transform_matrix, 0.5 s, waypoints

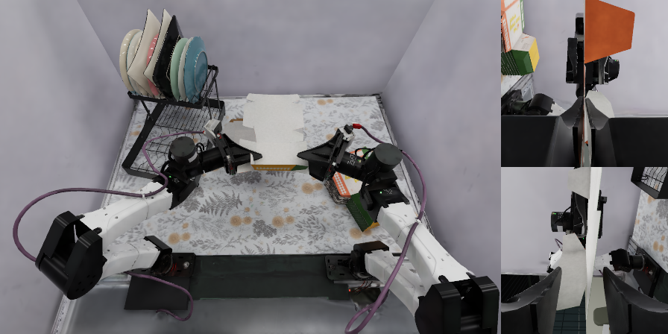R 218 -106 299, 43 90 1, 3 -1 -100, 43. L 234 10 290, 41 -91 0, 1 1 100, 2. Camera -140 6 849, 52 3 -86, 2 -100 -2
right matrix: 0.901 0.028 0.433 0.218 -0.433 -0.005 0.901 -0.106 0.028 -1.000 0.007 0.299; gripper: 0.043
left matrix: 0.912 0.014 0.409 0.234 0.409 0.006 -0.912 0.010 -0.015 1.000 -0.001 0.290; gripper: 0.002

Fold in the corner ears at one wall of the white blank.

right matrix: 0.807 -0.020 0.590 0.189 -0.590 -0.008 0.807 -0.143 -0.012 -1.000 -0.019 0.278; gripper: 0.044
left matrix: 0.940 0.012 0.341 0.255 0.341 0.010 -0.940 0.033 -0.015 1.000 0.006 0.290; gripper: 0.000
